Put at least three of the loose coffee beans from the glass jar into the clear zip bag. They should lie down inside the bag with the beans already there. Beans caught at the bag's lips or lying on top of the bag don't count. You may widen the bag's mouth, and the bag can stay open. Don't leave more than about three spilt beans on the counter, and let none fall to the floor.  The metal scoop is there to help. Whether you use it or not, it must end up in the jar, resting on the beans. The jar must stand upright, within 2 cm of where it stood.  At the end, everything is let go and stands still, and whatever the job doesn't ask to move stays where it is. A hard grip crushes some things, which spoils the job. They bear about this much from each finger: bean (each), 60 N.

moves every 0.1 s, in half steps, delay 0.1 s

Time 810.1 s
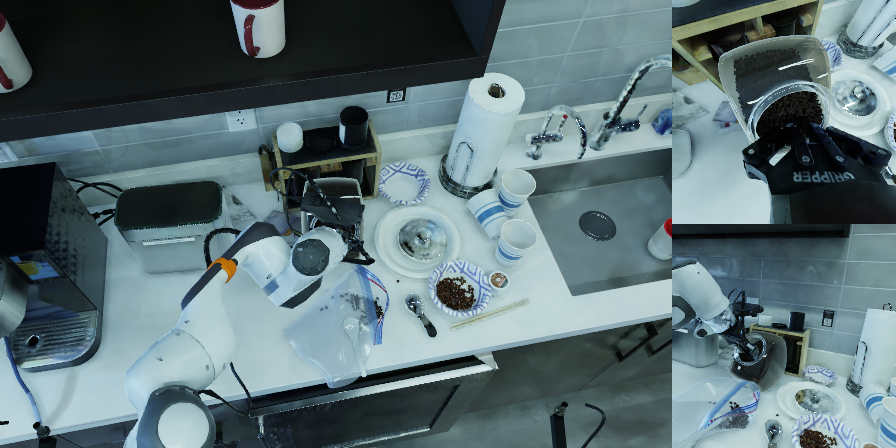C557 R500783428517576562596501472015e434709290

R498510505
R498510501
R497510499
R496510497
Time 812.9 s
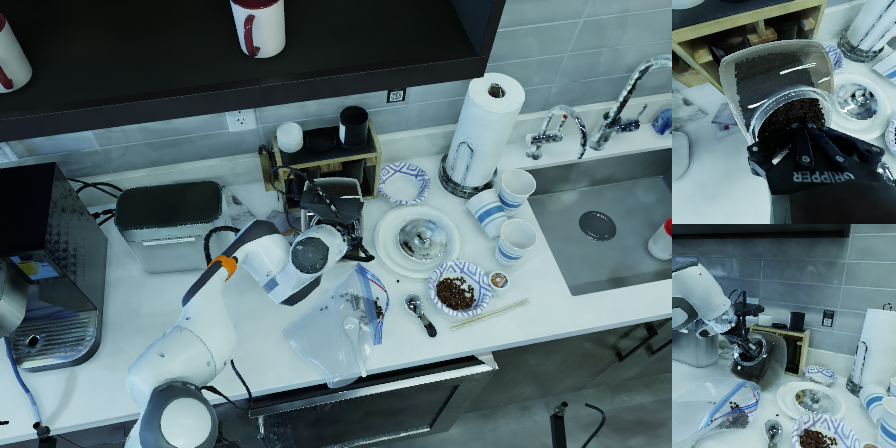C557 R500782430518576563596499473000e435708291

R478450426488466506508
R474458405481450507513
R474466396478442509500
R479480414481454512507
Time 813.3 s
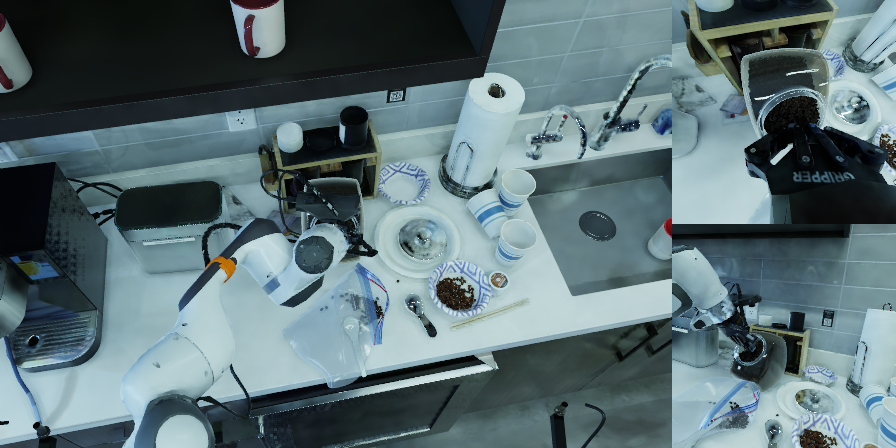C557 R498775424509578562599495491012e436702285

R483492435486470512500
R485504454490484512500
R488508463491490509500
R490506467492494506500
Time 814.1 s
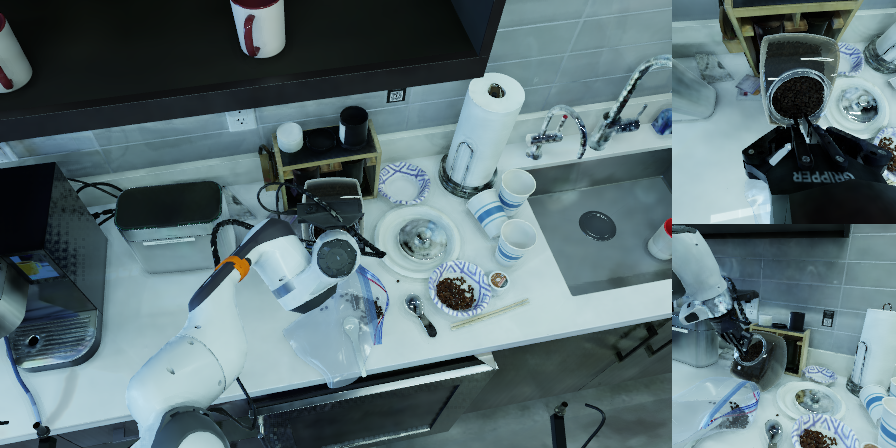C557 R496774416499582558600499504015e441693280

hold
hold
R502500504
R502500504
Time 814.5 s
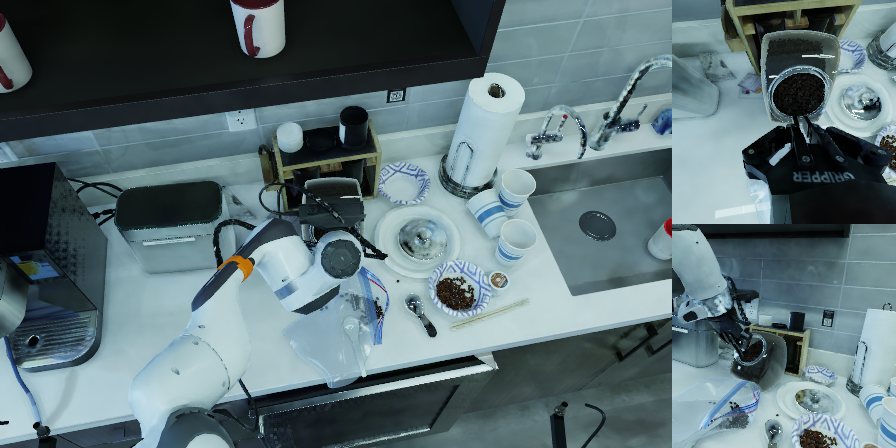C557 R496774415497582557600501504015e442691279

R502500504
R502500504
R502500504
R502500504
R502500504
R502500504
R502500504
R502500504
R502500504
R502500504
R500500504
R500500504
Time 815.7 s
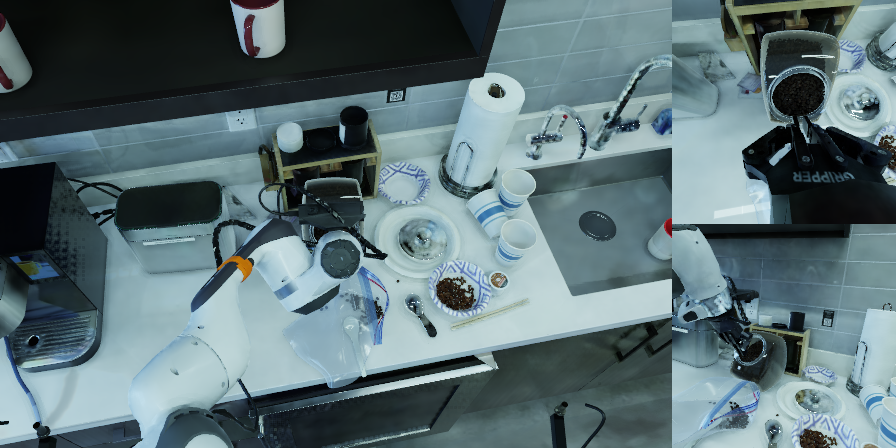C557 R496774415498582557600500504015e442691279

hold
hold
hold
hold
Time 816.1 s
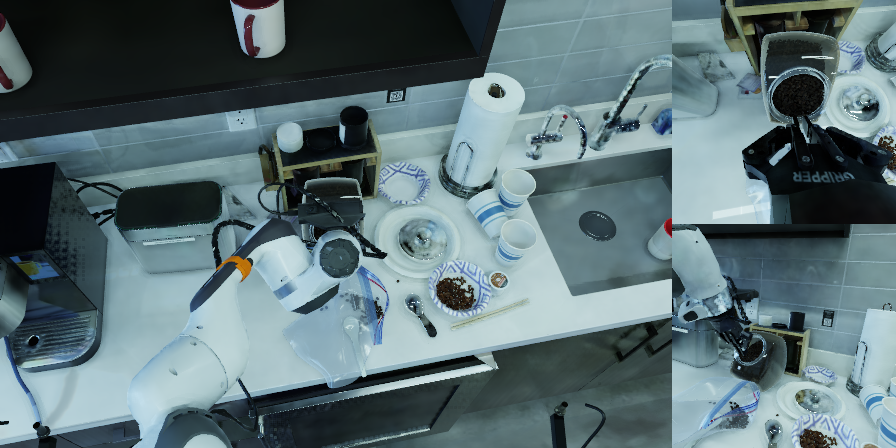C557 R496773415498582557600500504015e442691279

hold
hold
hold
hold
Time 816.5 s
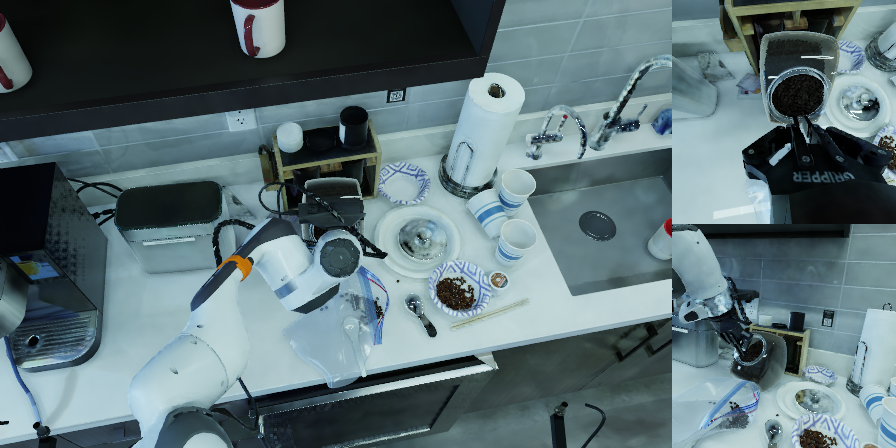C557 R496774415498582557600500504015e442691280

R495504516505490502500
R491508531510482502500
R488510547514474502500
R487510554517470503500
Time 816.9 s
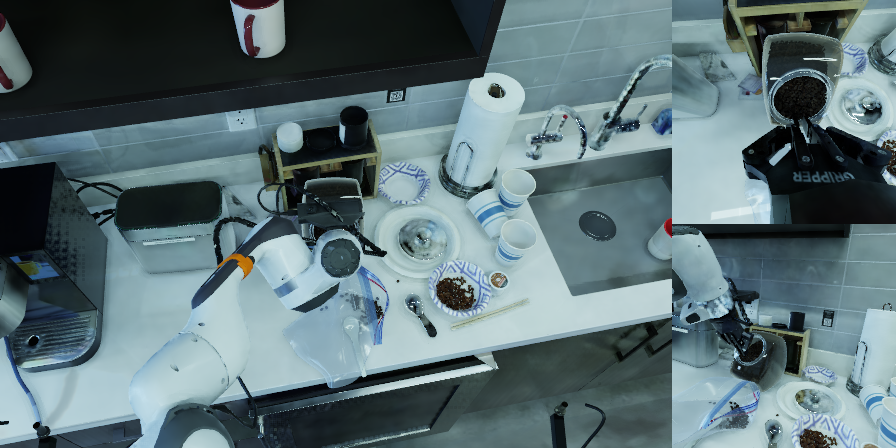C557 R495775418495581559600499509015e442692282

R490504543513474504500
R489502539512478505500
R486500534512480505500
R483498529512482505500
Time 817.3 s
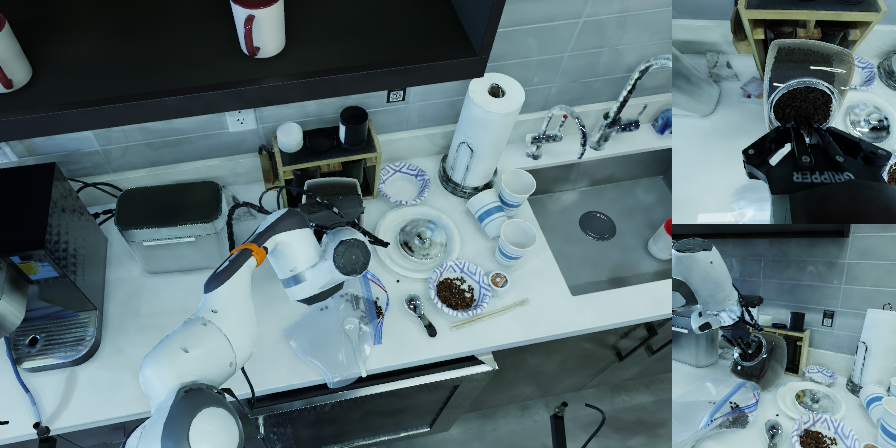C557 R495777423490579561598499518015e443693288

R485502523509486504500
R485504519507490505500
R486504516504492504500
R488504515504494504500
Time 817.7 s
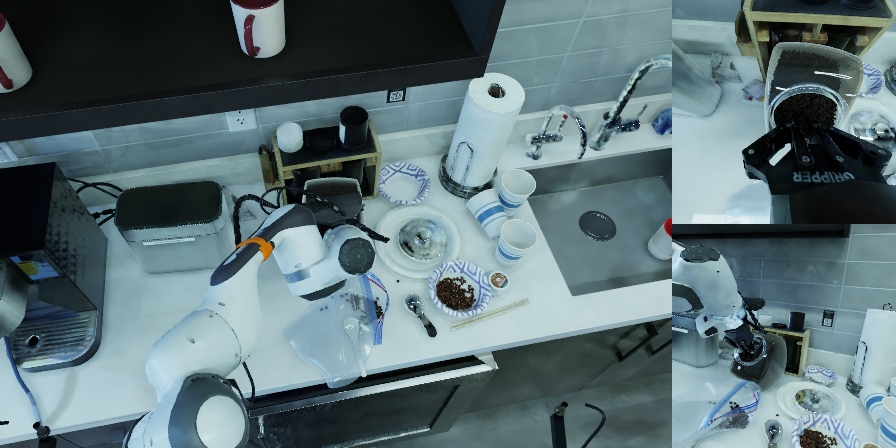C557 R494779427487577562597499522015e445693291

R489504514506494504500
R490504516506496504500
R493502513506496504500
R496496509505496502500
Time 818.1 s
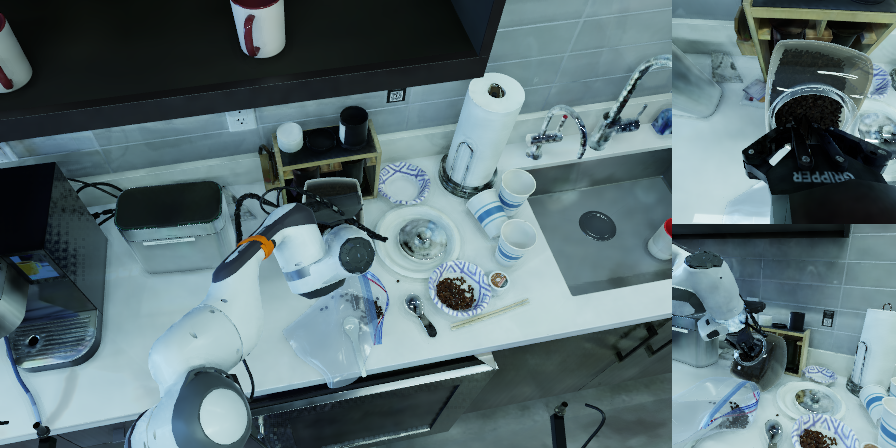C557 R493781428485577562597500523015e445694293

R496492506505496502500
R496490504505496502500
R495490503505496502500
R495490503505496502500
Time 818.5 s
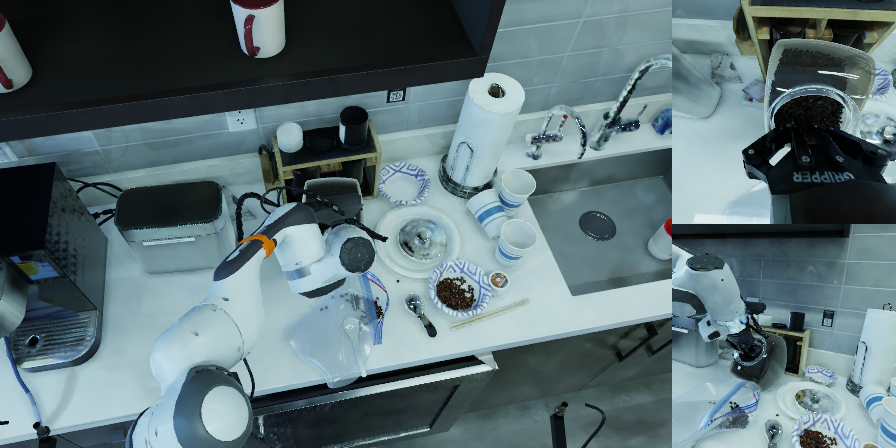C557 R493782429485577562597500523015e445694294

R495492503
R496492502
R497494499
hold
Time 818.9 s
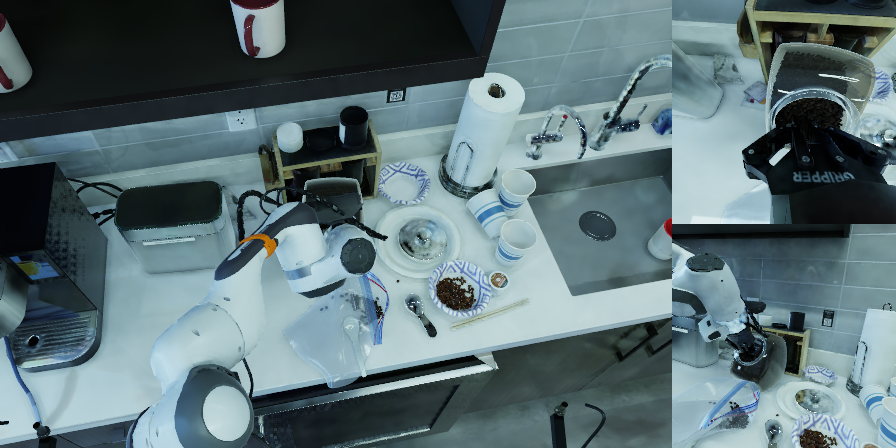C557 R492781429484576563597500525015e446693294

hold
R504500498
R504502498
R504504498
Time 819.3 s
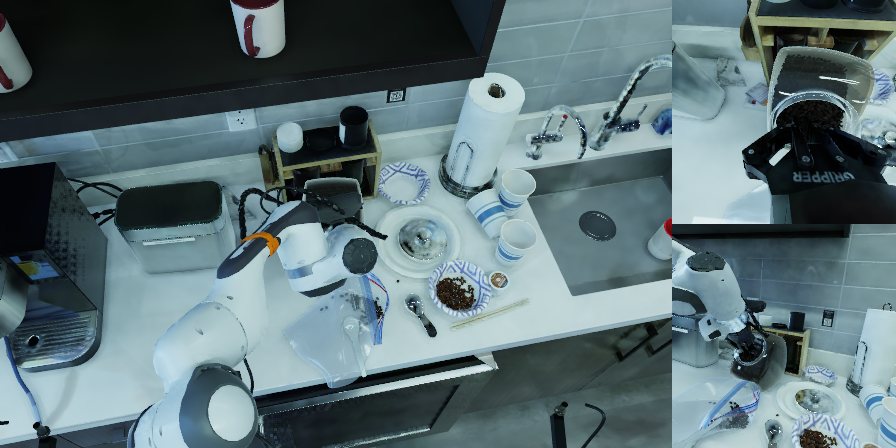C557 R492780429483575564597501525015e447692294

R503506496
R503504496
R503504496
R504502498
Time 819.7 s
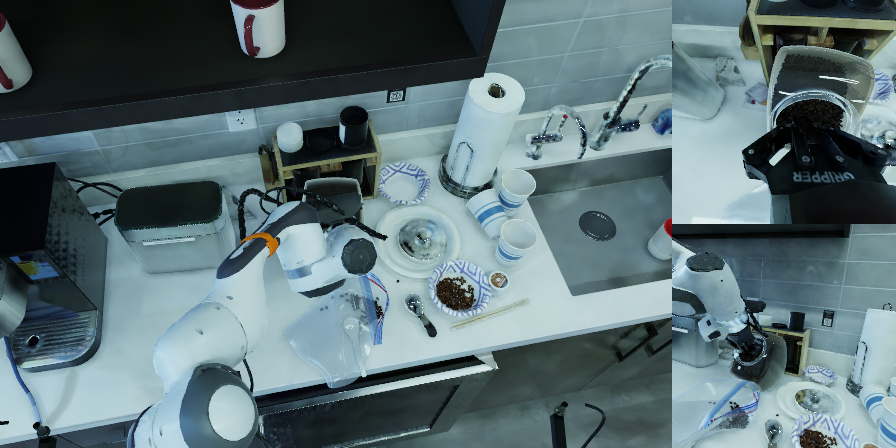C557 R492780429483575564597501525015e447692294

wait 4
R499504503
R497508504
R498510505
R499512507
R500512509
R501512511
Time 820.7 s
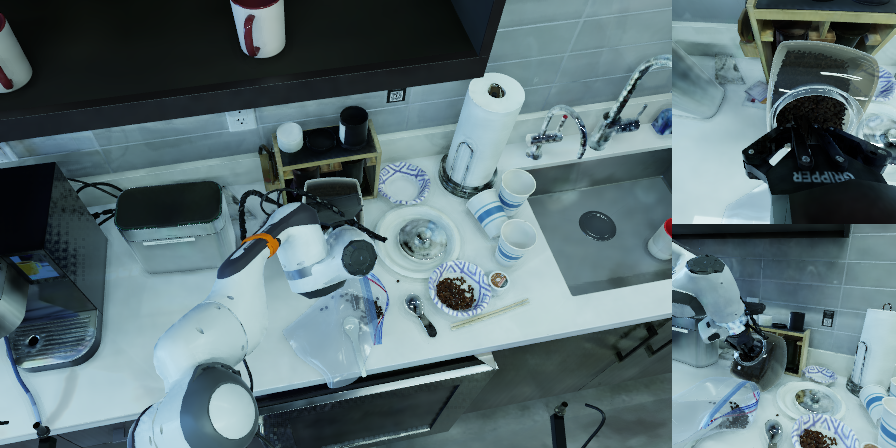C557 R492782429483576563597501525015e447692294

R499510512
R499508512
R500508509
R502508504
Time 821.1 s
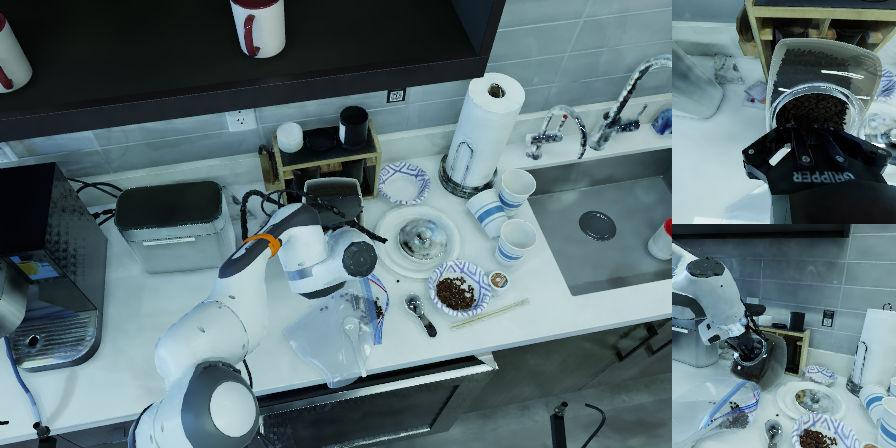C557 R492783429483575563597502525015e447692295

R502508499
R503508496
R504508494
R504508494
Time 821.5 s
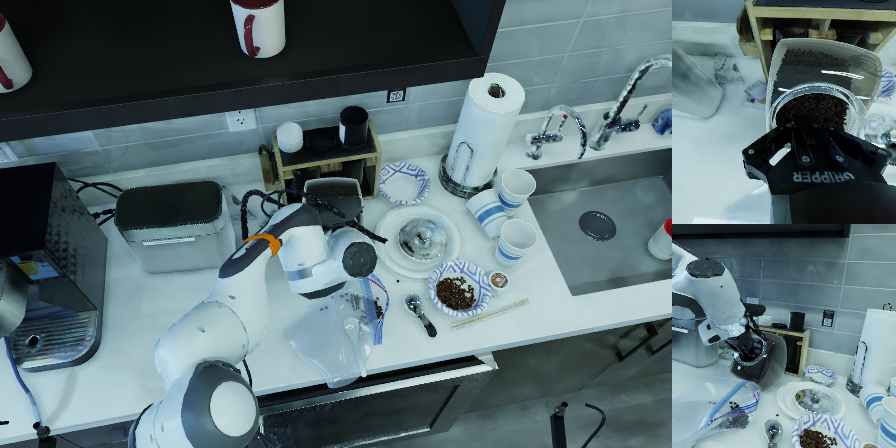C557 R492783429483575564597501525015e447692295

R502508495
R502508495
R502508495
R502508495
R502508495
R502508495
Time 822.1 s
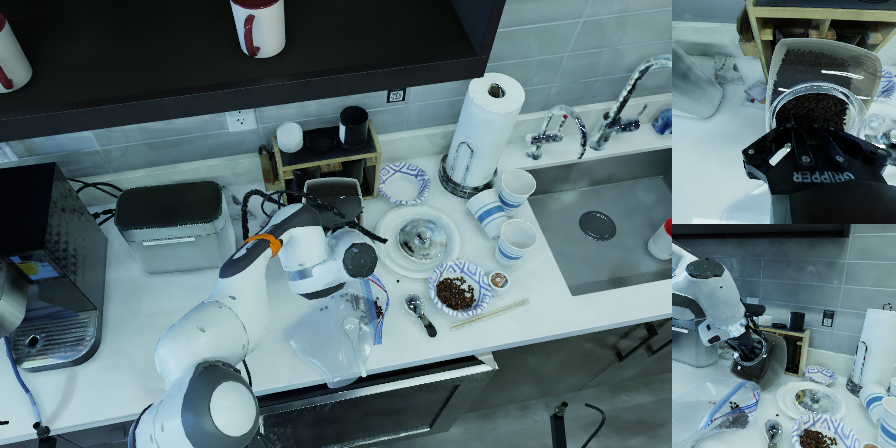C557 R492783429483575564597501525015e447692295

R504508494
R503506492
R503506492
R503506492
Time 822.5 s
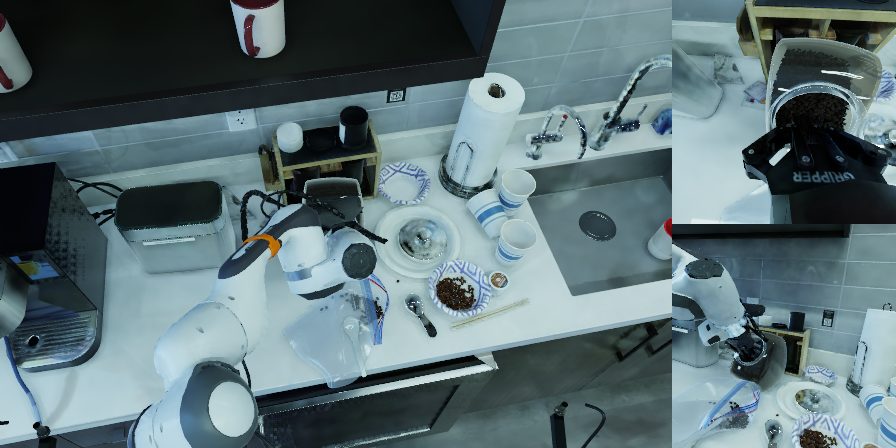C557 R492783429483575564597501525015e447692295

R503506492499500498485
R503506492497500499485
R501506493497500499487
R498506492
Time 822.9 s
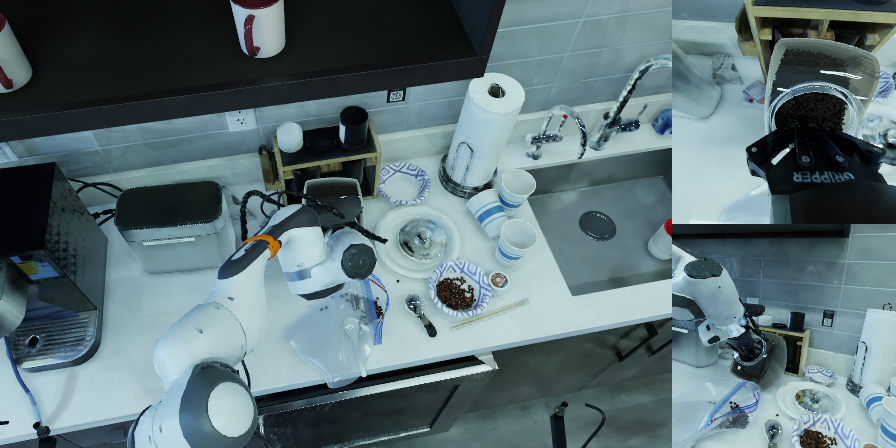C557 R493783429484575564597500524000e446693294

R498506492
R498506492
R499506494
R499506494
R499506494
R499506494
R499506494
R499506494
R499506494
R499506494
R499506494
R499506494
R499506494
R499506494
R499506494
R500498496
R501492497
R500484496
R500478496
R502466490
R502456486
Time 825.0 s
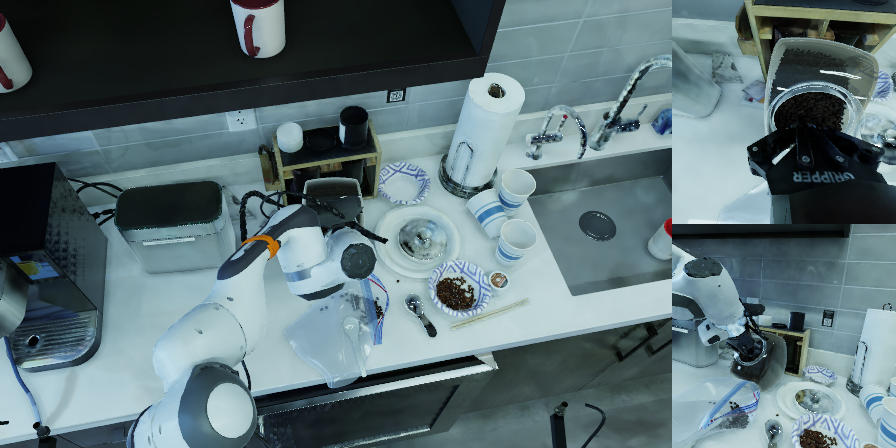C557 R493783429485575564597499525000e446692294

R502452472495508503514
R501452462493516504505
R501456453488522504508
R502458450488526504500
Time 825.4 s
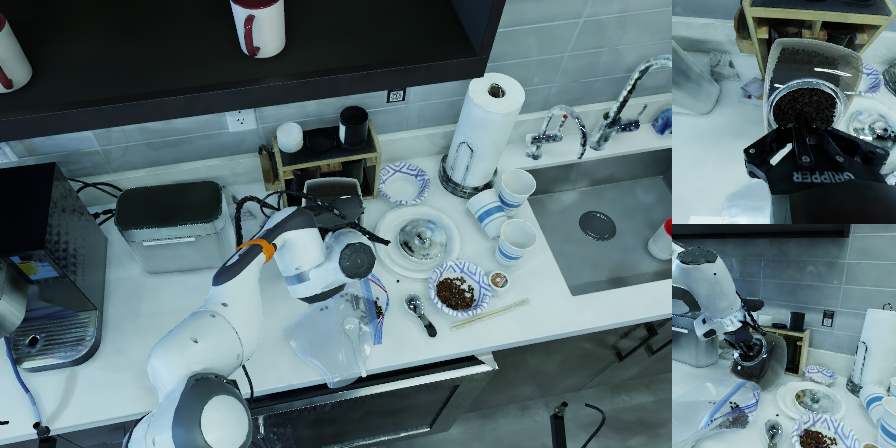C557 R495779424488577562598498521008e445691289

R503460449488526504510
R508462449488528504505
R507468465490520503500
R506474481495514503500
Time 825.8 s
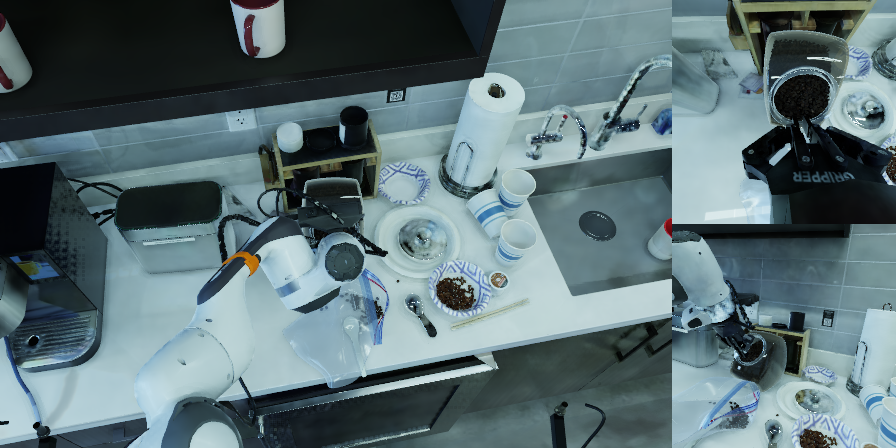C557 R495776416495581558600499510016e444690282

R504480496498508501500
R504482500499506503500
R504482503
R502482504
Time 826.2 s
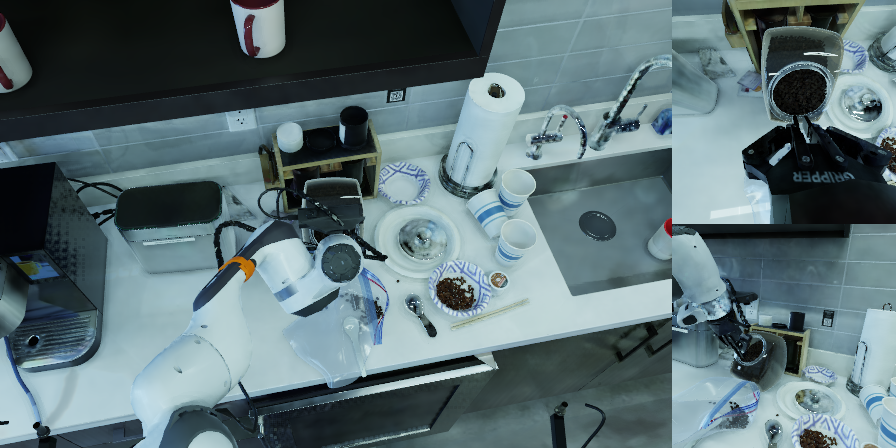C557 R496775414497582557600499506016e443690279

R498484505
R496488504
R493494504
R494496505
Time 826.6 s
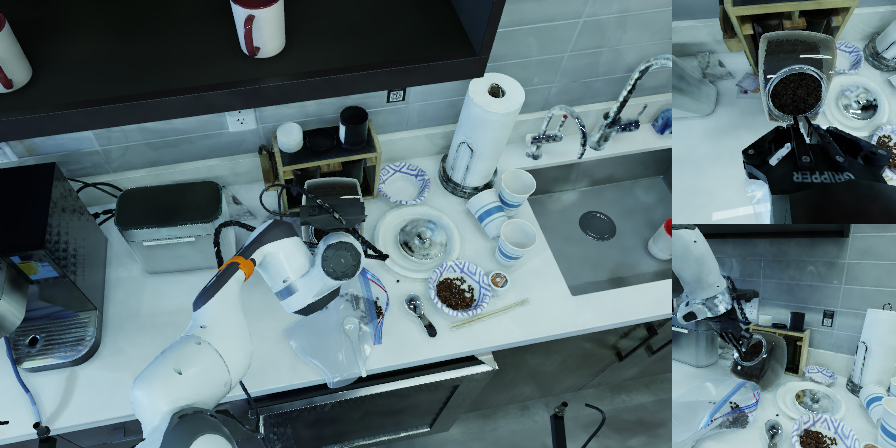C557 R497773414498582557600500504016e443689279

R496498504
R497500504
hold
hold
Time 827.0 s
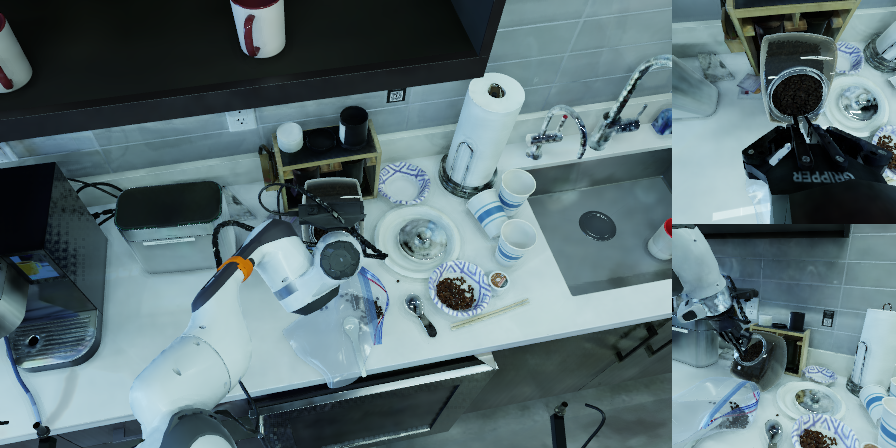C557 R496773415498582557600500504016e443689279

hold
hold
hold
hold
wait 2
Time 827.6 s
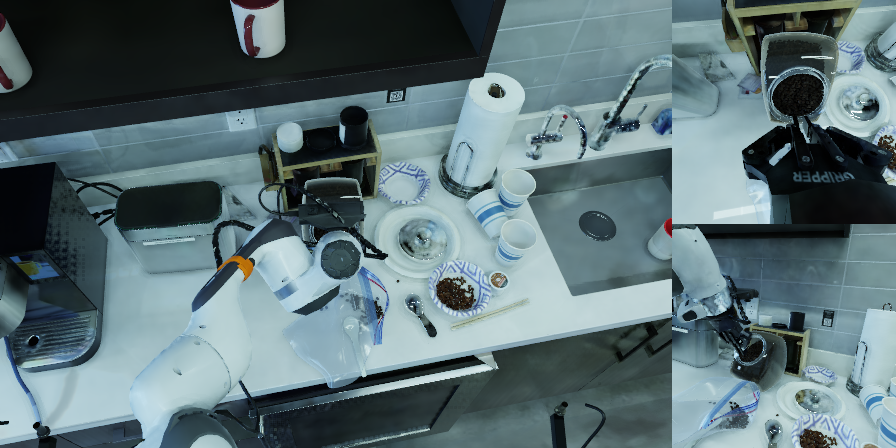C557 R496773415497582557600500504016e443689279

hold
hold
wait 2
R497508517495496498500
R499514534490494498500
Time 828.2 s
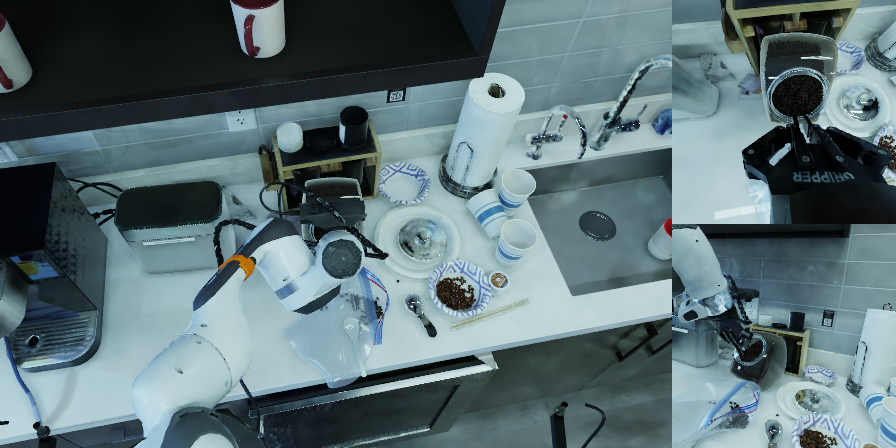C557 R496773415497582557600501505016e444689280

R500522545490492498500
R502528553488494499500
R500536545491496500500
R498540539493498499500
